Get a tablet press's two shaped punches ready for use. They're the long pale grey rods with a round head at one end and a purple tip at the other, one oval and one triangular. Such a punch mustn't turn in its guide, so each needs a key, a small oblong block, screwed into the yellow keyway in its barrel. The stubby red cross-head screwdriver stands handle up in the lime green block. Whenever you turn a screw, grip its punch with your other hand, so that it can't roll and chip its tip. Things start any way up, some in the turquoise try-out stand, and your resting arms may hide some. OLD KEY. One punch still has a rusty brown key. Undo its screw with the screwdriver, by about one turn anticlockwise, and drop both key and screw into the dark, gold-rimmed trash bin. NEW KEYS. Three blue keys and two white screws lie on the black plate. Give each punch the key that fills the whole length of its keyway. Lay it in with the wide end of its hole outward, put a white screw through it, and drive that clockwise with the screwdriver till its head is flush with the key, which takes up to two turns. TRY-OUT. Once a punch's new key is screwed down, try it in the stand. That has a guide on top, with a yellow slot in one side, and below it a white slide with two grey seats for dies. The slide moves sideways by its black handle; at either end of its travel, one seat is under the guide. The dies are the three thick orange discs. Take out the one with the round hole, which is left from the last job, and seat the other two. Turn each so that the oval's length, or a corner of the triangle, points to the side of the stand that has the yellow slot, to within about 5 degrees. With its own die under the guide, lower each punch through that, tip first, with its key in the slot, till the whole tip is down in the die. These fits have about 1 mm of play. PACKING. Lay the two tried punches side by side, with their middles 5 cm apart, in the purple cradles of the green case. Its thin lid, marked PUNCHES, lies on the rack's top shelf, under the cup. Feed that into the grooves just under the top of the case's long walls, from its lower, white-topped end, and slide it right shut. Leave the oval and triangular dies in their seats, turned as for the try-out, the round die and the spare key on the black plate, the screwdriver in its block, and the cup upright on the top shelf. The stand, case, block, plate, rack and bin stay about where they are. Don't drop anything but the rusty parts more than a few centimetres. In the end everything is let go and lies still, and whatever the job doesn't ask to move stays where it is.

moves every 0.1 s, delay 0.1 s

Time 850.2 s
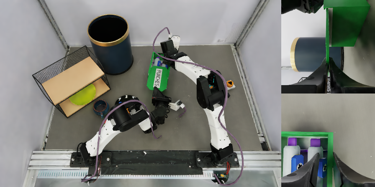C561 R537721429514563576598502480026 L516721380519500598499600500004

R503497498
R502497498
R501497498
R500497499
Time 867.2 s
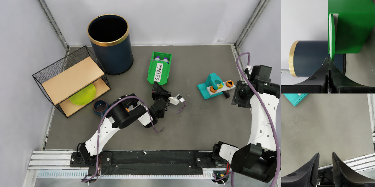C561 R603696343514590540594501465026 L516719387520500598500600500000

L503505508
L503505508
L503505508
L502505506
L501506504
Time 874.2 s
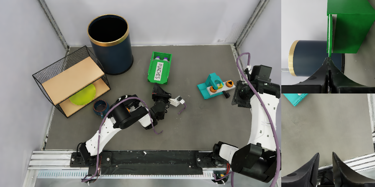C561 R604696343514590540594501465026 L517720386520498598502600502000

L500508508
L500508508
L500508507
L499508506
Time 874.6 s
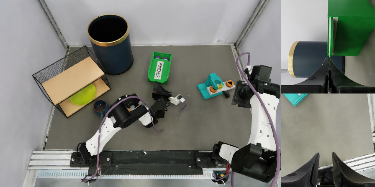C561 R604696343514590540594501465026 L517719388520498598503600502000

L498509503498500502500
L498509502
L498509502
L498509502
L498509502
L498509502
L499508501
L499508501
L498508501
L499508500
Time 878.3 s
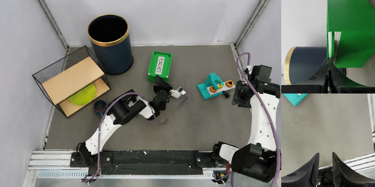C561 R604696343514590540594501465026 L519719398520501598502600499000

L499511499497500503500
L499511499497500503500
L499511499497500503500
L499511499497500503500
L499511499497500503500
L499511499497500503500
L499511499497500503500
L499511499497500503500
L499511499497500503500
L499511499497500503500
L499508498495500504500
L499506498494500504500
L499503497492500504500
L499499496491500504500
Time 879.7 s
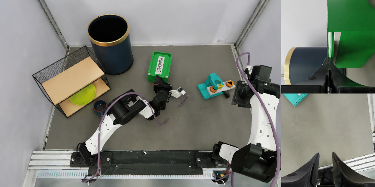C561 R604696343514590540594501465026 L519719398520502598501600498000

L499498495491500503500
L498497493492500502500
L497498490495500501500
L497499487496500501500
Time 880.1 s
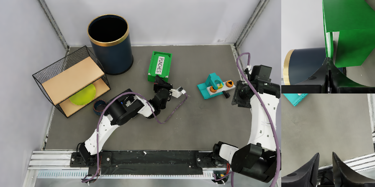C561 R604696343514590540594501465026 L519719398521510597498600491000

L497500487
L496502486
L496503489
L496504490
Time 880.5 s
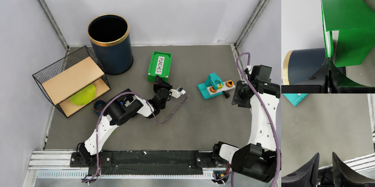C561 R604696343514590540594501465026 L519719398522510597498599490000

L496503493
L497503494
L498503494
L498503493
L498503493
L498503493
L498503493
L498503493
L498503494
L496503496
L497503496
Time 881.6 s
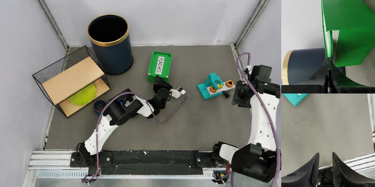C561 R604696343514590540594501465026 L519719398522510597499599490000

L497502496
L497502496
L497502496
L497502496
L497502496
L497502496
L497502496
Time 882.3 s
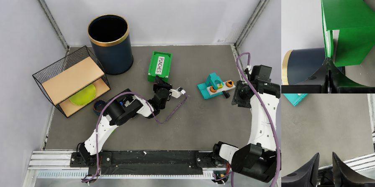C561 R604696343514590540594501465026 L519719398522510597499599490000

L498502497
L498502497
L498502497
L498502497
L498502497
L498502497
L498502497
L498502497
L498502497
L498502497
L498502495
L497502492497499501500
L497503490496499502500
L497504489495499502500
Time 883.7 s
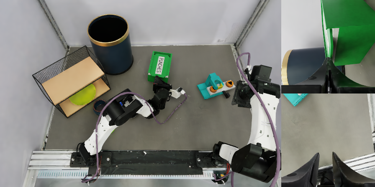C561 R604696343514590540594501465026 L518720396521513597499599488000

L499504493497499502500
L505485500504499496500
L511470507509500491500
L513466509510500490500
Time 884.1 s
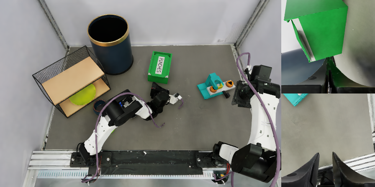C561 R604696343514590540594501465026 L515730393519526595488596475000

L513465510511500490500
L513465509511500490500
L514464510511500490500
L514463510511500490500
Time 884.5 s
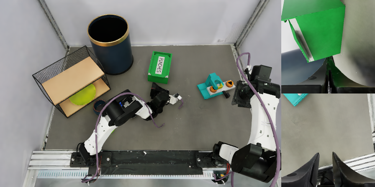C561 R604696343514590540594501465026 L515731393518527594488596475000

L514462510511500490500
L513463509511500490500
L510468507510500491500
L507474505509500492500
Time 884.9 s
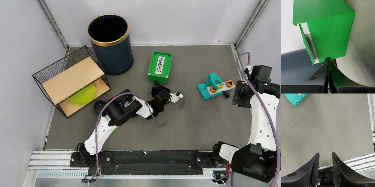C561 R604696343514590540594501465026 L517727395519523595491597478000

L504480503507500493500
L504484502505500494500
L502489501504500495500
L502492500502500497500
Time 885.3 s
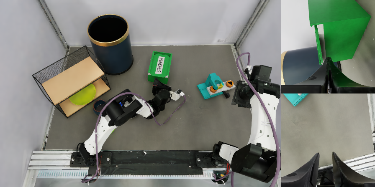C561 R604696343514590540594501465026 L518723396520517596495598483000

L502495499
L501498499
hold
hold
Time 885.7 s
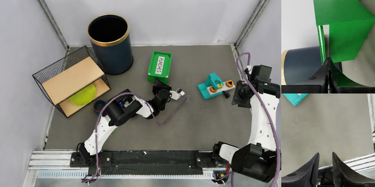C561 R604696343514590540594501465026 L518722396520516597497599484000

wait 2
L500498500501500500500
L500496500502500500500
L500495501503500499500
L500493501504500499500
L500495501504500499500
L499497500503500499500
hold
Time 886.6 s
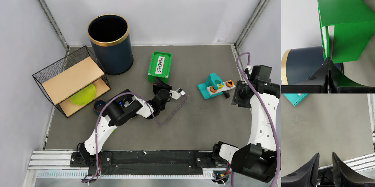C561 R604696343514590540594501465026 L518720396521513597498599488000

L499502500
L499503500
L499504500
L499504499
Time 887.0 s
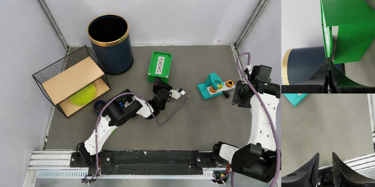C561 R604696343514590540594501465026 L518719396521511597499599489000

L499505499
L499506499
L499506499
L499507499
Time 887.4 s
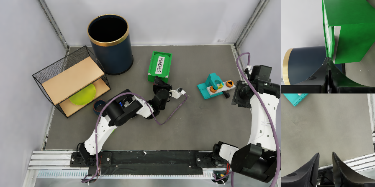C561 R604696343514590540594501465026 L518718396520511597499599489000

L499507499
L499507499
L499506499
L499504499
L499502499
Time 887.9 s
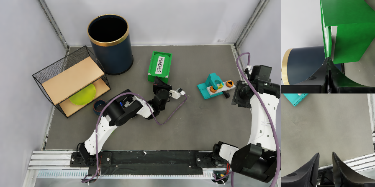C561 R604696343514590540594501465026 L518720396520511597499599489000

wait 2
L499502500
L500502501
L500502503
L501502504
L501502506
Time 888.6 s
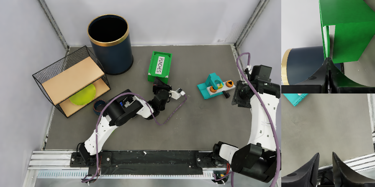C561 R604696343514590540594501465026 L518721396520512597498599488000

L501500508
L502498509
L503495511
L503494513
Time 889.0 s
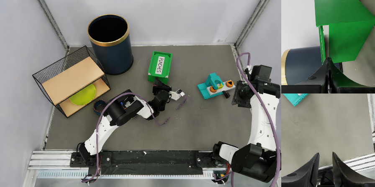C561 R604696343514590540594501465026 L518722396520513597497599488000

L504493514
L504493512
L503494511
L502495510
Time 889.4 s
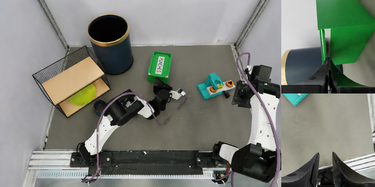C561 R604696343514590540594501465026 L519722397520512597498599488000

L501495510
L501495510
L501496510
L501496508
L501499505
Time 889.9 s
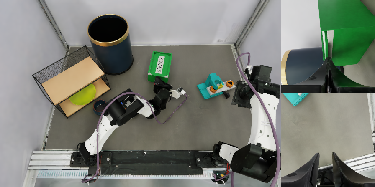C561 R604696343514590540594501465026 L519720399520511597499599489000

L501501501
L502501500
hold
hold
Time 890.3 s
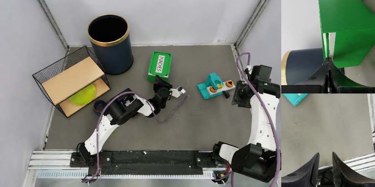C561 R604696343514590540594501465026 L519721399520512597498599488000

hold
R490502511501500498500 L500500498
R480504522502499497500 L500500496
R472505533503499496500 L500500495
R479506528503500497500 L499500495
